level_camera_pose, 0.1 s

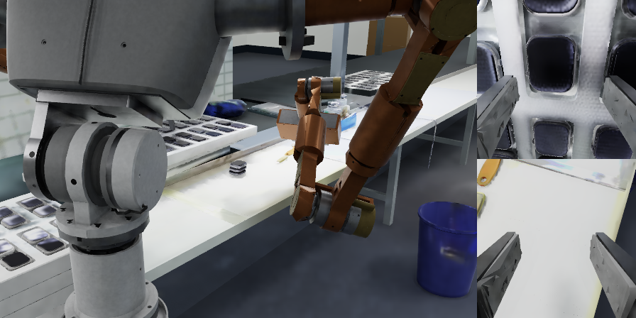R 208 423 1280, 22 71 67, 95 1 -33, 38. L -163 358 1299, 6 100 7, -62 9 -78, 46. Camera 500, 0 34 94, 100 0 0
R552606570522571567595501467038 L459590575506600507438509422046

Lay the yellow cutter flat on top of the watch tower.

R542607581521576561595501467038 L459590575506600507439509421045
